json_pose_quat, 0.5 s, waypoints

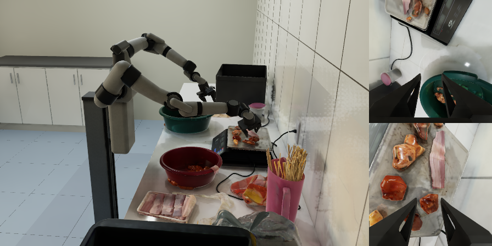R 647 51 143, 18 45 -88, 87 35 36, 52. L 428 331 209, 39 -1 -92, -85 -38 -36, 44. Camera 497 -1749 847, -10 93 -34, 99 11 0
{"right": {"position": [0.647, 0.051, 0.143], "rotation": [0.046, -0.513, -0.821, -0.246], "gripper": 0.052}, "left": {"position": [0.428, 0.331, 0.209], "rotation": [0.109, -0.814, 0.545, -0.168], "gripper": 0.044}}

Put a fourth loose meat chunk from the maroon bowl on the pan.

{"right": {"position": [0.620, 0.028, 0.208], "rotation": [0.038, -0.517, -0.819, -0.247], "gripper": 0.053}, "left": {"gripper": 0.045}}
